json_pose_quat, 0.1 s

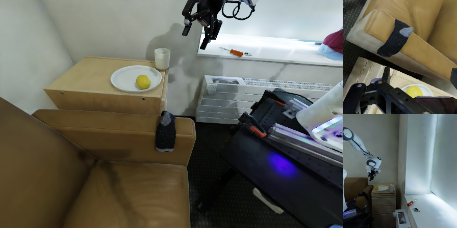R 442 193 281, -9 56 -83, 29 81 51, 88. Camera 155 574 423, 48 -50 -72, -68 -73 6
{"arm": {"position": [0.442, 0.193, 0.281], "rotation": [0.083, -0.127, -0.947, -0.283], "gripper": 0.088}}

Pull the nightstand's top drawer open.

{"arm": {"position": [0.487, 0.205, 0.231], "rotation": [0.104, -0.148, -0.896, -0.405]}}
